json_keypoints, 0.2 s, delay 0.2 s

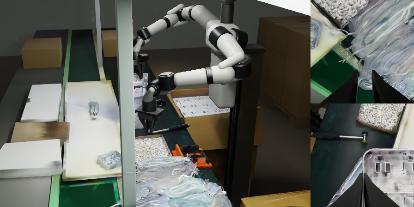R 369 -198 295, -13 45 -88, 96 30 0, 2. L 421 336 244, 0 0 -100, -76 65 0, 19. Camera 679 1745 944, -18 -91 -38, -98 20 0
{"right": {"points": [384.8, -251.8, 400.9, 358.3, -201.5, 294.6, 379.1, -195.0, 294.8]}, "left": {"points": [421.3, 335.8, 363.8, 406.5, 348.9, 243.9, 436.2, 323.8, 243.8]}}

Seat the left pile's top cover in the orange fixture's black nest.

{"right": {"points": [381.2, -243.8, 411.4, 355.1, -192.9, 305.5, 374.2, -186.9, 305.5]}, "left": {"points": [420.9, 335.8, 361.6, 405.7, 349.1, 241.6, 435.9, 323.6, 241.5]}}
